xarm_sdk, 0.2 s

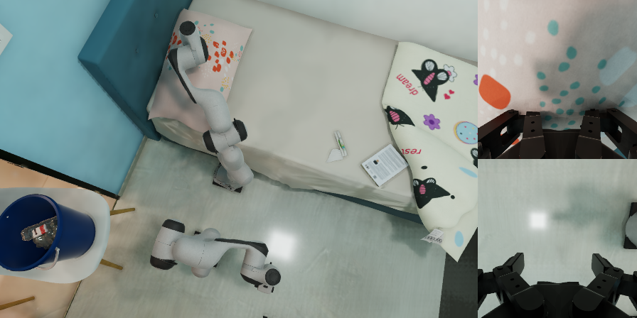R 325 -244 96, -2 -1 -100, -100 -2 2, 85. L -362 696 410, -11 25 -96, -86 -51 -3, 31. Camera 151 -154 1742, -9 27 -96, 95 31 0
right.set_servo_cartesian([324.6, -243.8, 96.0, 178.9, -0.5, -88.9])
right.set_gripper_position(850)
left.set_servo_cartesian([-361.6, 696.4, 409.8, -178.0, 15.6, -58.8])
left.set_gripper_position(310)

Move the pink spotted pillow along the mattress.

left.set_servo_cartesian([-363.0, 699.5, 411.5, -179.9, 15.7, -60.3])
left.set_gripper_position(510)
